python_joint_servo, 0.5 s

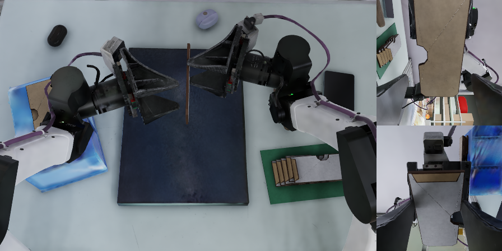R joints 19 115 65 48 -56 91, 398 -2 216, 26 96 -2, -3 -1 -100, 62. L joints -16 101 45 54 52 -90, 345 43 216, 37 -93 -1, 3 -1 100, 84. Camera -4 2 880, 39 1 -92, 2 -100 0
right.servo_j([0.325, 2.005, 1.135, 0.841, -0.981, 1.582])
right.gripper.move(0.062)
left.servo_j([-0.285, 1.760, 0.780, 0.946, 0.913, -1.572])
left.gripper.move(0.084)

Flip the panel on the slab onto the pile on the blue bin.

right.servo_j([0.326, 2.006, 1.132, 0.827, -0.972, 1.581])
right.gripper.move(0.050)
